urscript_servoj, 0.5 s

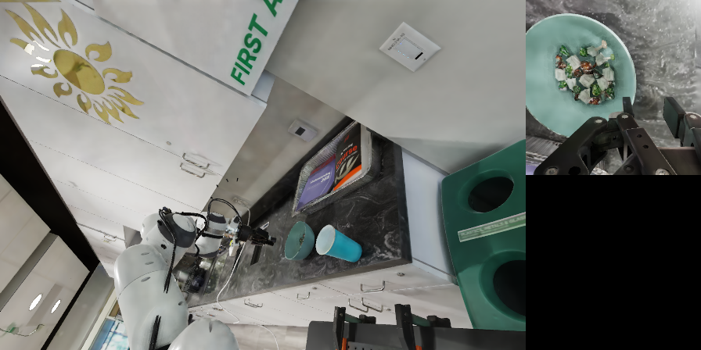R joints 36 52 17 -74 -24 114 54, 497 506 330, 1 -20 -98, -7 98 -20, 36. Camera 67 -538 737, 57 80 -21, 24 -40 -88
servoj([0.6310, 0.9032, 0.2994, -1.2892, -0.4163, 1.9935, 0.9489])
rq_move(150)

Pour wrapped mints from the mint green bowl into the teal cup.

servoj([0.6392, 0.9241, 0.2929, -1.2669, -0.4191, 1.9870, 0.9536])
rq_move(152)
